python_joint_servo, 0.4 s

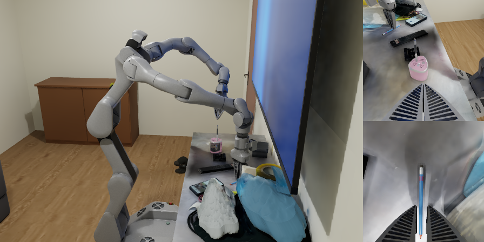R joints 24 -31 -95 -49 37 -62 47, 598 -316 22, 0 0 -100, 64 -77 0, 19. L joints -62 55 152 -80 -59 -25 -59, 475 188 179, -11 -66 -74, -99 17 0, 0. Base. Camera 455 -1831 887, -10 93 -34, 99 11 0
right.servo_j([0.423, -0.544, -1.652, -0.852, 0.645, -1.084, 0.827])
right.gripper.move(0.019)
left.servo_j([-1.076, 0.966, 2.646, -1.401, -1.036, -0.436, -1.032])
left.gripper.move(0.000)
base.move(0.000, 0.000, 0.000)

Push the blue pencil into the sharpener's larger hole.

right.servo_j([0.416, -0.532, -1.652, -0.827, 0.645, -1.070, 0.827])
right.gripper.move(0.020)
left.gripper.move(0.001)
